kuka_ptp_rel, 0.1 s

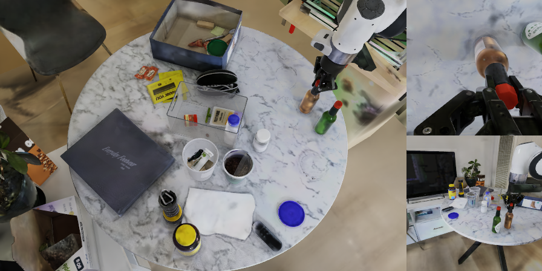R joints 5 5 7 -152 -14 161 58, 421 98 157, 5 -5 -100, 56 83 -1, 24. Camera 1135 309 1049, -30 -34 -89, -74 67 0

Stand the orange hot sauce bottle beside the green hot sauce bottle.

PTP_REL {A1 0.00, A2 0.21, A3 -0.04, A4 0.10, A5 -0.08, A6 0.13, A7 0.08}
GRIP(0.0)
